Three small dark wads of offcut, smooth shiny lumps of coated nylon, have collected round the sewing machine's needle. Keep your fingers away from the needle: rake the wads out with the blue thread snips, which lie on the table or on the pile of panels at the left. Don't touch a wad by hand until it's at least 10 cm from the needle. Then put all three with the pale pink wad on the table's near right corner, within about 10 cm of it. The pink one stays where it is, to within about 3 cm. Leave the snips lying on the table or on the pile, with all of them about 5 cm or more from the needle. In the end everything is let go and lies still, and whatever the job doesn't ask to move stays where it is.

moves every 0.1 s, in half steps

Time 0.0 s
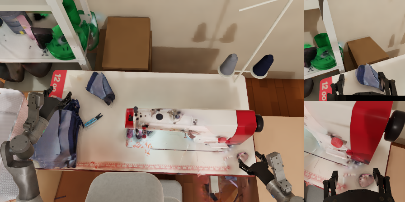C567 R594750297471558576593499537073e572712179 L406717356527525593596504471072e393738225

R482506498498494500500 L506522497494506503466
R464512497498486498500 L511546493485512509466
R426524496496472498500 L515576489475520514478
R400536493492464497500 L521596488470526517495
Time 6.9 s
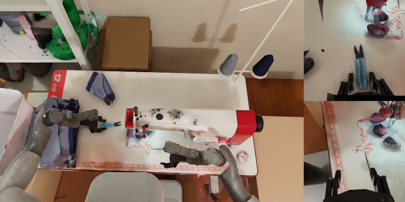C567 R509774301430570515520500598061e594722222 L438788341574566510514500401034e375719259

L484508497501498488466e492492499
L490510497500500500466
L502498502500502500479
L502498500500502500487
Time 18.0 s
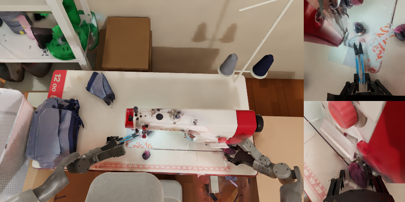C567 R586784309446570548566500575044e604701209 L461784321557562553531544416014e369716233

R497448484500494500500
R481464464500484500500
R468484449500478500500
R438498446498474500500
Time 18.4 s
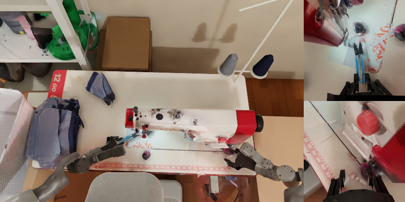C567 R582778302441570541557500582044e605697205 L461784321557562553531544416014e369716233

R418500453500474500500
R390498472500478502500
R374500489500484502500
R363496502502484502500
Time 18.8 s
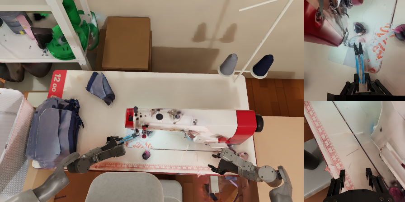C567 R560779297436570533546500589044e604697205 L461784321557562553531544416014e369716233

R363492510502484502500
R364492512502484504500
R366490514504484504500e496546542
R366490516505484506524e484564543
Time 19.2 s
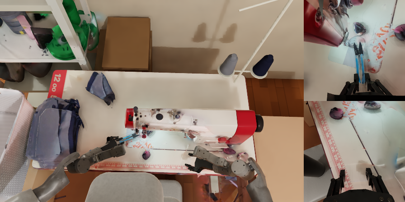C567 R534779299432569526536501593048e604703212 L461784321557562553531544416014e369716233

R362486522505484510524
R364486522505484508514
R363482524505484508500
R374482519505484510500
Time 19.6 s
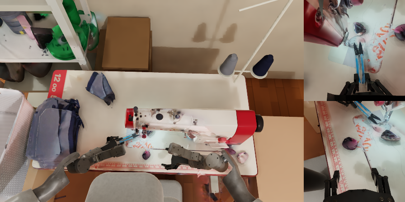C567 R507779302427565519526501596067e598718222 L461784321557562553531544416014e369716233

R388484518505486510500
R420492515503490506500
R443492511502494504500
R473494508e479520508
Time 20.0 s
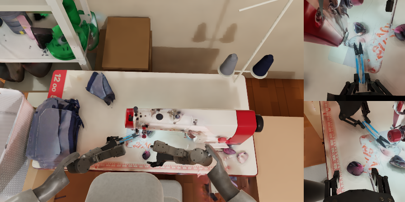C567 R493778304423562516520500598067e591727228 L461784321557562553531544416014e369716233

R490494503
R500498504
hold
hold
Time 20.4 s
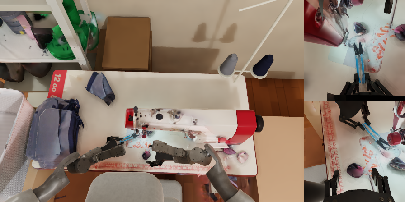C567 R492777304423562516520500598067e589728229 L461784321557562553531544416014e369716233

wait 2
R494512501
R488528503
R482542502
R479548506
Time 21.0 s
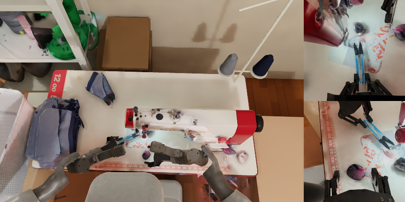C567 R490784304423562516520500598067e587730229 L461784321557562553531544416014e369716233

R482540504
R488528505
R494512505502500500460
R497502506502500500460
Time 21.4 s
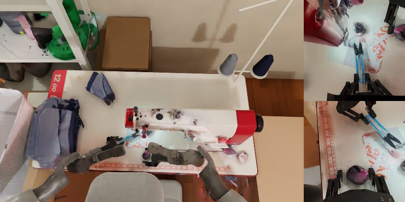C567 R488789305423562516520500598045e584732230 L461784321557562553531544416014e369716233

R500498504502500500460
R500500504500500500466
R500500504500500500471
R500500502500500500471
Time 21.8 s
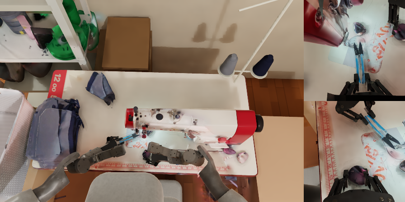C567 R488789305423562516520500598030e584732230 L461784321557562553531544416014e369716233

R500500500500500500471
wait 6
R502482500
R506464501
R524450498500502498490
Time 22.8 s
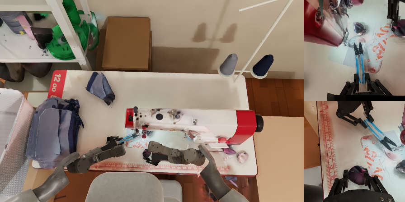C567 R489784305423562516521500598030e586730229 L461784321557562553531544416014e369716233

R543450496
R575470488500506496490
R602490485499512494490
R626502479497514492490 L509502493502488498490
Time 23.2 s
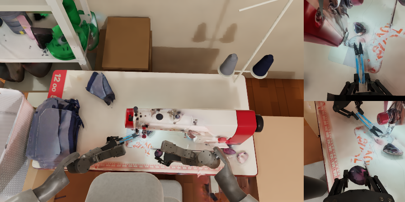C567 R505778304425563520527500596030e595721223 L461784322556562555533544417014e370717232

R636504478497514492490 L517504485502478498490
R642506478497518490490e538420433 L535510471498468496490
R640508478497520492490e524426432 L541510471501460494490
R641506476498530496490 L548510476499458494490
